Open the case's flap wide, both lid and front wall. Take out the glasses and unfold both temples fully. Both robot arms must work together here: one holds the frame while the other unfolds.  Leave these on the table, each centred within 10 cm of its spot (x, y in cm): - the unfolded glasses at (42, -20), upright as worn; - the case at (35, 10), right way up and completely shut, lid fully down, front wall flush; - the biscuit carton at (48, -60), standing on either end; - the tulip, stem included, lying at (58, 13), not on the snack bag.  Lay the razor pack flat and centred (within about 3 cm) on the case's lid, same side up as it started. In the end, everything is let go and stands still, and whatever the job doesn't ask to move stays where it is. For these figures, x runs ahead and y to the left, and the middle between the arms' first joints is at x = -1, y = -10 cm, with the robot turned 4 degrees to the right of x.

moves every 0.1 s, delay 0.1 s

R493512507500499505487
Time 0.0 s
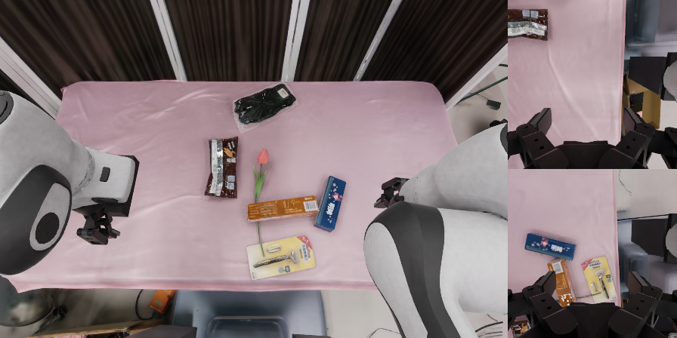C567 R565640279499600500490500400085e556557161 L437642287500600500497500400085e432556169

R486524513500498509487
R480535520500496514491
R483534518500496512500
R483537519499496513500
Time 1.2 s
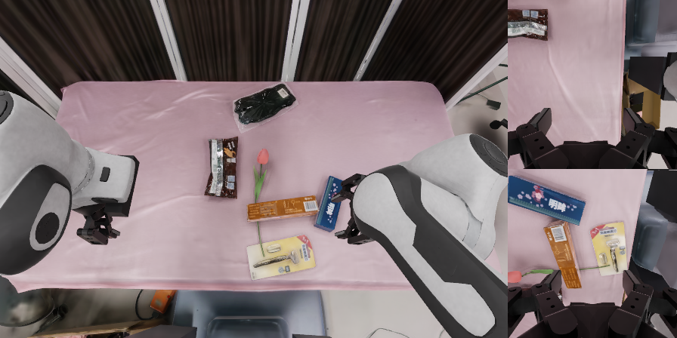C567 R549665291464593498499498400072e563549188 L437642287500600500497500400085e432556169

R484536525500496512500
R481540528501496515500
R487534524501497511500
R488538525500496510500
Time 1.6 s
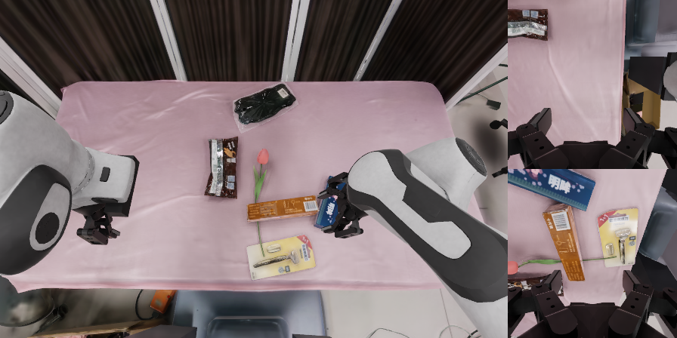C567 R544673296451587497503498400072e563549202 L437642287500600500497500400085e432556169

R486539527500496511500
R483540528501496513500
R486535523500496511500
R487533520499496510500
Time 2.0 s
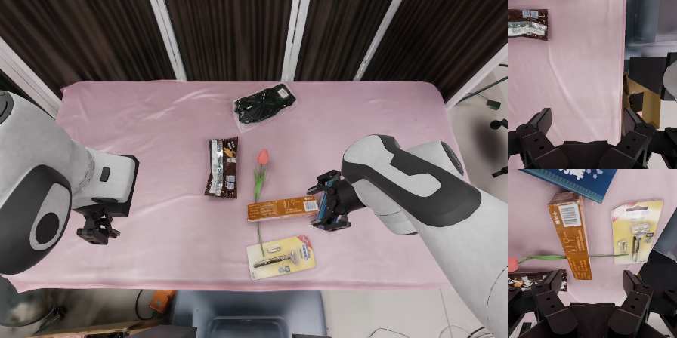C567 R539682302442581496505499400072e561551217 L437642287500600500497500400085e432556169

R488528518499496510500
R488523516500496509500
R490520514500497508500
R492517512500497507500
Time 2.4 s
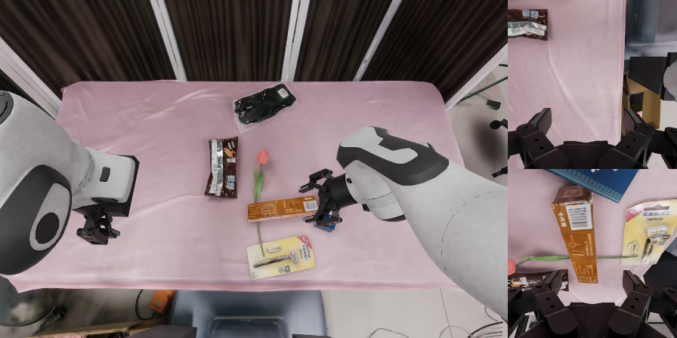C567 R536689306436577494508499400072e558555228 L437642287500600500497500400085e432556169

R493514510500498507500
R493512509500498507500
R494511508500498506500
R494511508500498506500
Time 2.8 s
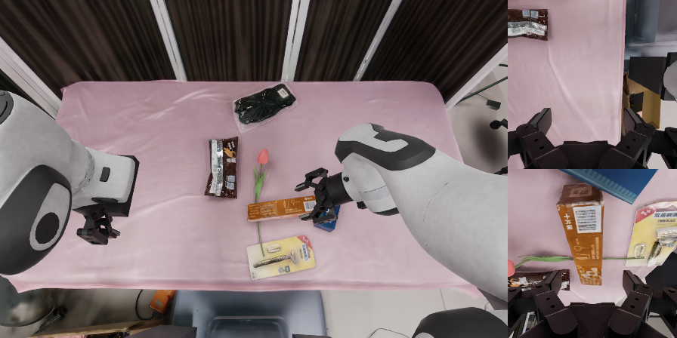C567 R534692308433574493510499400072e557557234 L437642287500600500497500400085e432556169

R494511508500499506500
R495509506500499505500
R496507505500499504500
R497505503500499503500
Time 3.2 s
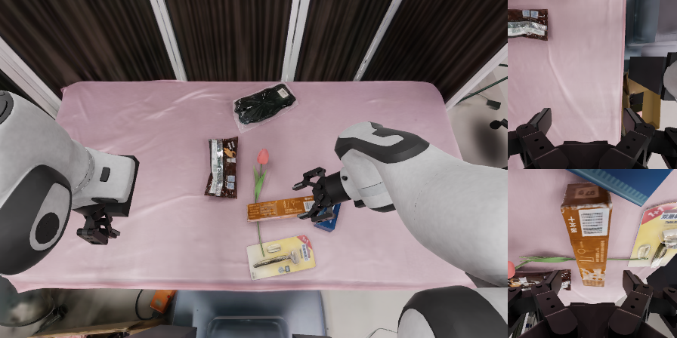C567 R534694309432573492511499401072e557559237 L437642287500600500497500400085e432556169

R497503503500499503500
R497502502501499503500
R497502502501500503500
R498502502
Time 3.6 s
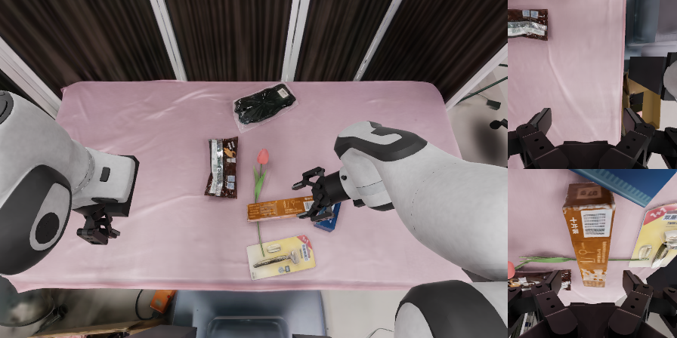C567 R533695309431572492511500401072e557560238 L437642287500600500497500400085e432556169

R499502501
hold
hold
hold
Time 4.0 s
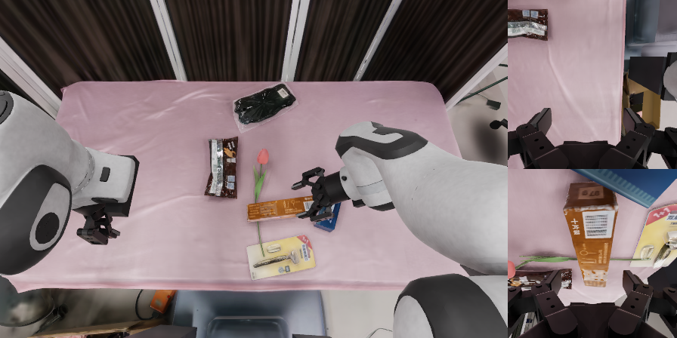C567 R533695310430571493511500401072e557560239 L437642287500600500497500400085e432556169

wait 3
R508501500500497500500
R516503501500495500500
R516503501499495500500
R514504500499496499500
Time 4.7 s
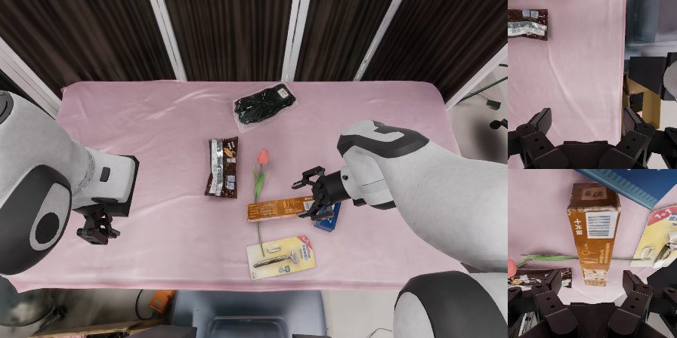C567 R534695310429570492513501401072e557561240 L437642287500600500497500400085e432556169

R510515499499497499500
R506524497499497498500
R504533497499497498500
R503538498
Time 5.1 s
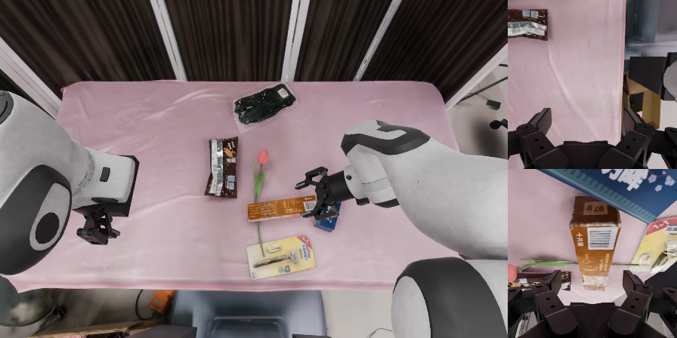C567 R536699310429570490515501401072e558563244 L437642287500600500497500400085e432556169

R503534501
R503529503
R504519504
R504511505
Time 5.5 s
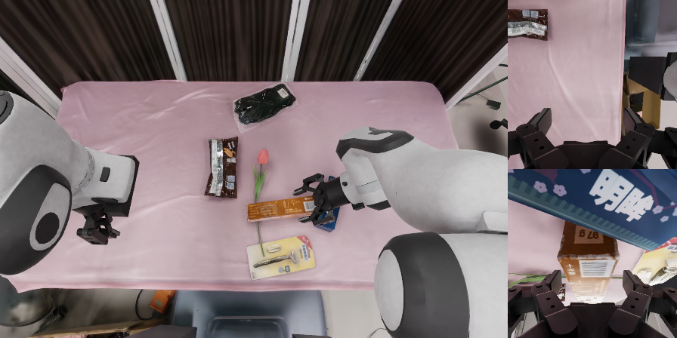C567 R536707309429569488516500401072e557567249 L437642287500600500497500400085e432556169

R504506505
R503504505
R503504504501501498460
R502504502501501498460
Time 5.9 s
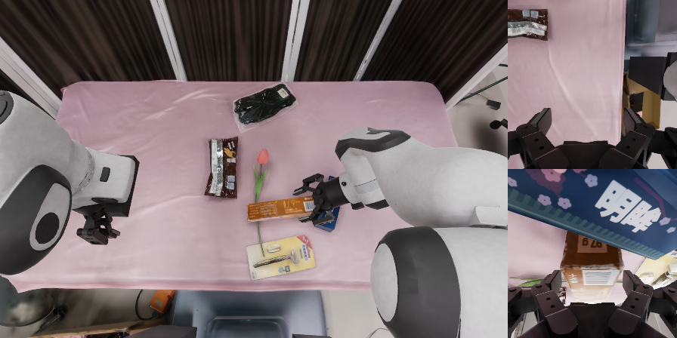C567 R536708310429570489516500401069e557568250 L437642287500600500497500400085e432556169

R502503501500500499460
R501503500500500499460
R501502499500500499460
R500502499500500499460
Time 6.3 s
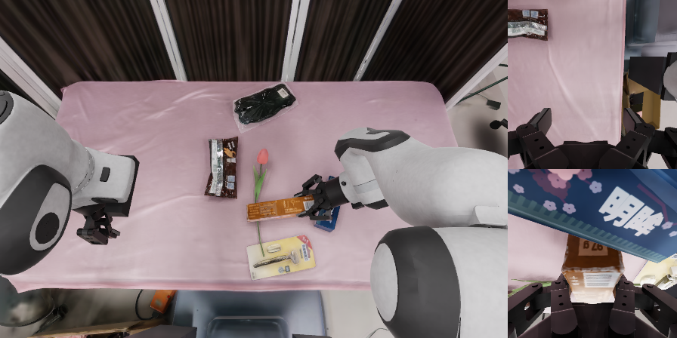C567 R537708310430570489515500401040e557568250 L437642287500600500497500400085e432556169

R500479499500500499460
R500457499500500499460
R500435498499500499460
R500417496
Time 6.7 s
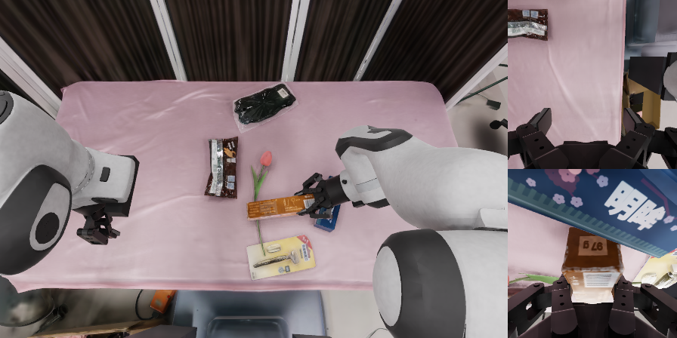C567 R537704312431571490516502401040e558565246 L437642287500600500497500400085e432556169

R499429491
R499449486
R499472482497500502490
R499488480496499502490
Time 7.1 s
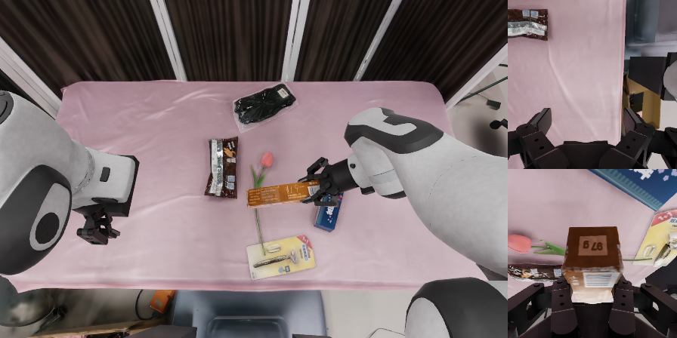C567 R537687315431572493515504401040e559559237 L437642287500600500497500400085e432556169

R500494482495499501490
R500495487496499501490
R499493494
R498492499
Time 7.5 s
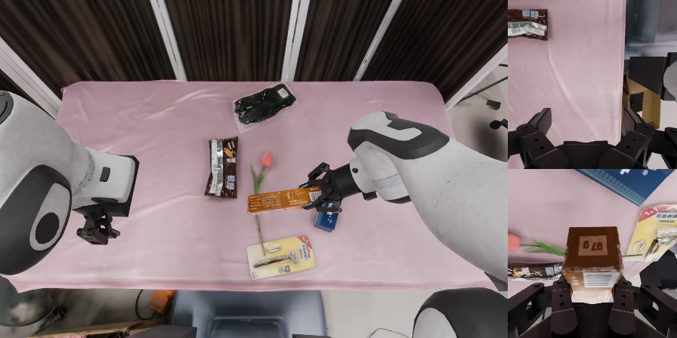C567 R537688310430571489516500401040e559558235 L437642287500600500497500400085e432556169

R498494501
R499497501
hold
R501502500
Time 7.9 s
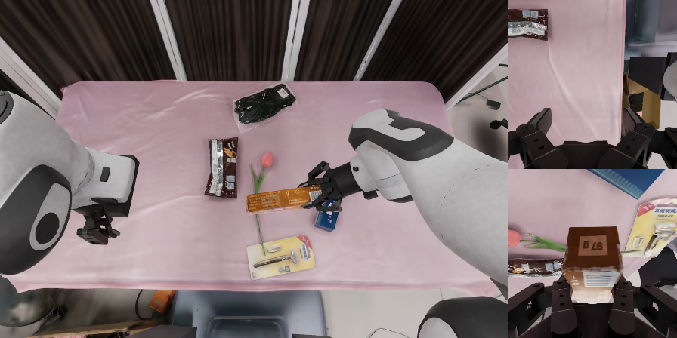C567 R537685310430571489516500401040e559557234 L437642287500600500497500400085e432556169

R501503500
R501502501
R500502501
R500502501
R500502501
R500502502
R500502501
R500502501
R512493505500501493490 L510508504500493500460
